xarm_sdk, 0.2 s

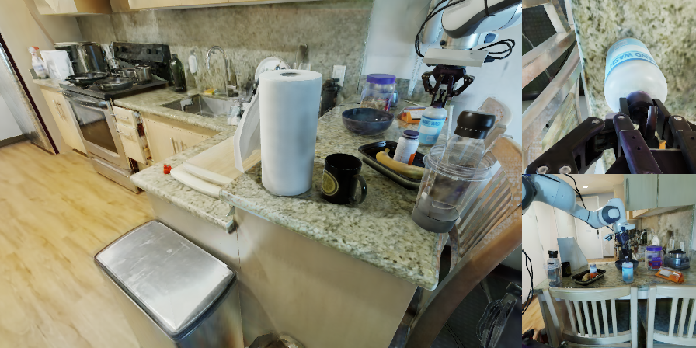R 572 -358 144, 4 -16 -99, 98 20 0, 27. Camera 266 594 381, 69 -51 -52, -60 -80 -2
arm.set_servo_cartesian([572.1, -358.3, 144.3, 179.8, 9.7, 101.3])
arm.set_gripper_position(261)

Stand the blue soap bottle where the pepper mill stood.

arm.set_servo_cartesian([570.0, -356.7, 142.3, 180.1, 9.5, 101.4])
arm.set_gripper_position(0)
